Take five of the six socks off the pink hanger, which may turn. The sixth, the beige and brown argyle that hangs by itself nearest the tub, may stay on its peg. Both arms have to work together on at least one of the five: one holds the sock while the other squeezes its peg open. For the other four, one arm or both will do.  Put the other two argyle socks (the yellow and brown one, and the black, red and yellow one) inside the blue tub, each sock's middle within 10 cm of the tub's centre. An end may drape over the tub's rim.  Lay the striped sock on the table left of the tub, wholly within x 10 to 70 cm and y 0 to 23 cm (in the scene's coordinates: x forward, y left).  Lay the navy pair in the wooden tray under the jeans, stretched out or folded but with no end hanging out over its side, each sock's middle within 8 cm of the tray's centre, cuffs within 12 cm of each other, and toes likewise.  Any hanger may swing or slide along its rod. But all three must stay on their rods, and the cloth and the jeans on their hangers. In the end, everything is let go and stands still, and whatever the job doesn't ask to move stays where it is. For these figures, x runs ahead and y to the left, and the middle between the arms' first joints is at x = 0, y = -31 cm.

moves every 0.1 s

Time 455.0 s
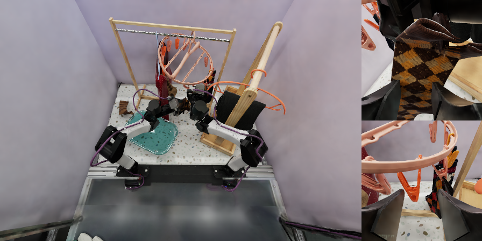C560 R525664392511488599599495489051 L508676379593491537538527411043

R495501462502498502500 L476460503501488507490
R492500468501497501500 L479457504503488504490
R495493466501495501500 L473462500501488504490
R496489462501491500500 L465475498496487505490
R497487455501489499500 L458481495492486507490
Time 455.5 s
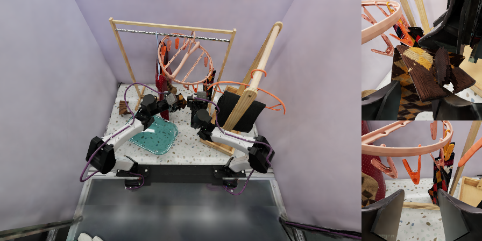C560 R523662381507486599600499493051 L502664378589496545544529415042

R501487465501492499500 L465484493494490506490
R502487468501492498500 L465490488492491506490
R502492468500492496500 L463500485489492506490
R500493461499490495500 L456506482486491507490
R501493468500492496500 L464502485489493505490
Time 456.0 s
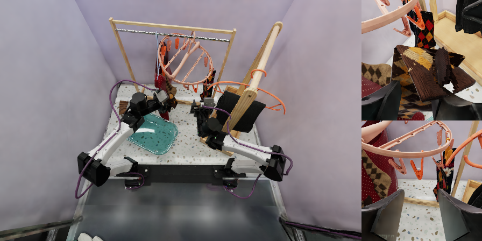C560 R524652365494482598600503507051 L486660374583508556553524418042

R501497481499495497500 L465501482489494505490
R499508494498499495500 L465506480487495506490
R495514500497499493500 L459510478485494507490
R495513500498499494500 L468507480488497505490
R495510499499499495500 L471513477489500505490
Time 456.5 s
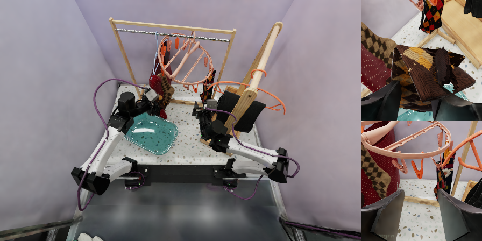C560 R525651362492483598600502508051 L471661369576522562560516421042

R495509499499499496500 L473521476488502506490
R495507499499499497500 L468527474486502507490
R496504499 L476520477489503506490
R499502499 L479521476489505505490
L480522475490506505490
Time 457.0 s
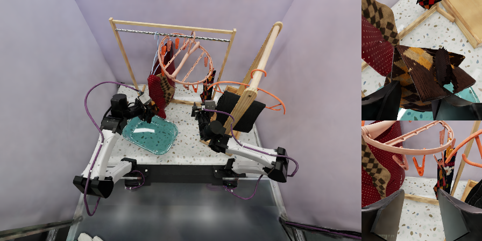C560 R524653362491484598600499509051 L459670364572537559561508421042

L475527474489506506490
L481522477491506504490
L485525476491508505490
L486528476490509505490
L481534475488508506490
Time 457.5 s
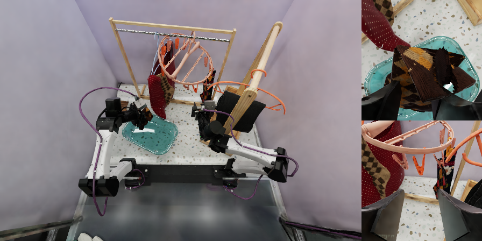C560 R524653362491484598600499509051 L449679358569550553559504420042

L486528480489507504490
L496534483489508505490
L504539486490509506490
L506549488489508509490
L505543490490506508490
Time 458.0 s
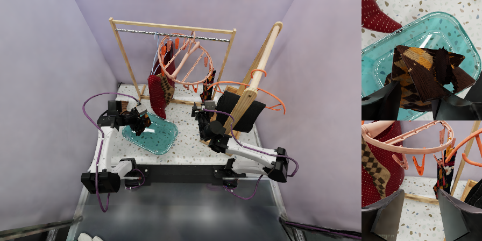C560 R524653362491484598600499509051 L446692353567562542554498416042

L506543495491505509490
L508542501494505510490
L512549502493505511490
L509541503494504509490
L509539506495502510490
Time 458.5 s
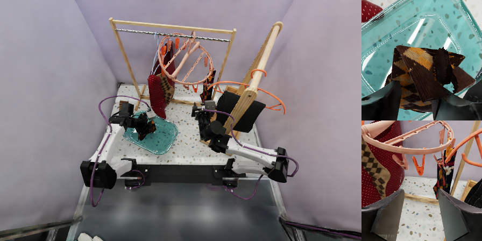C560 R524653362491484598600499509051 L450707352561573530548497412042

L511539508496501511490
L514543506494502511490
L516547507493502512490
L515546510494501513490
L514538509495501511490
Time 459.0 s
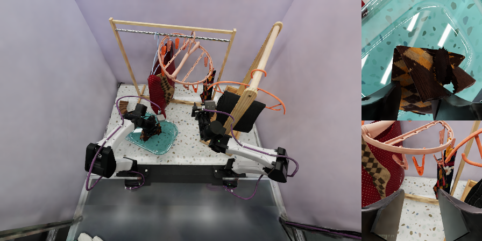C560 R524653362491484598600499509051 L456722355551584520542497409042

L515539508495501512490
L515539508495500512490
L514535507496500511490
L509521507499499507531
L504505508502498503531
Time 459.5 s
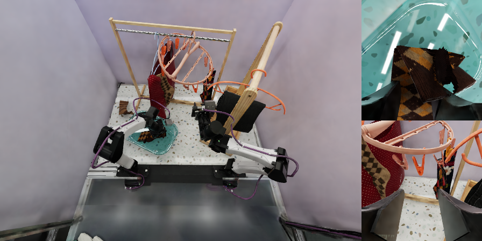C560 R524653362491484598600499509051 L460736356539591512540495408055

L503497507503498500529
L503497504
L503498502
L503498501
L503498501
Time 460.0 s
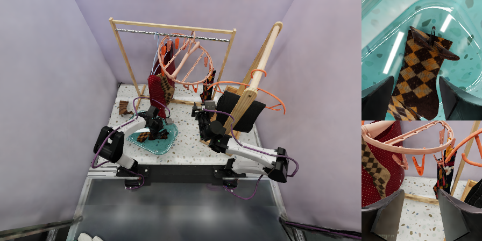C560 R524653362491484598600499509051 L461735357538591515541497409071

L498484499503498496500
L493471496505497492500
L489457495506495488500
L490465492504496489500
L490468488501497489500
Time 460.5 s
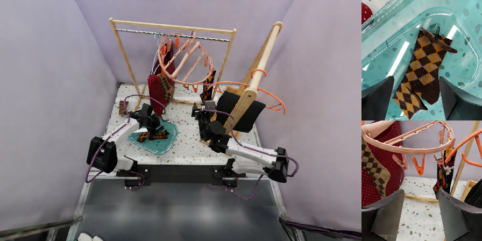C560 R524653362491484598600499509051 L459724359545586526545503411071

L493470485500497488500
L492463485501497486500
L504456490506495483516
L518456493507495481516
L522470493504496484512
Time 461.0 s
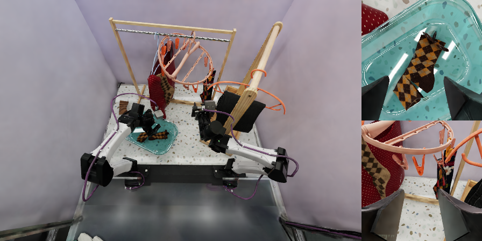C560 R524653362491484598600499509051 L457709357555575536553502415086

L533479498504496484500
L541485503506496485500
L548487506508495484500
L533493506506495488500
L530492511507492489500
